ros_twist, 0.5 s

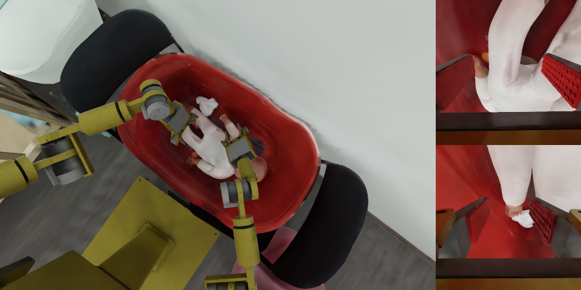R 662 -17 108, 44 46 -77, -88 41 -26, 48. L 548 122 85, -9 -34 -94, 100 0 -9, 77. Camera 495 -58 1142, 8 6 -100, 57 -82 0

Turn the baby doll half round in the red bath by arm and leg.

right_twist: {linear: {x: 0.004, y: 0.013, z: -0.022}, angular: {x: -0.01, y: 0.04, z: -0.02}}
right_gripper: {position: 0.051}
left_twist: {linear: {x: -0.010, y: -0.015, z: -0.035}, angular: {x: -0.01, y: 0.01, z: -0.01}}
left_gripper: {position: 0.078}
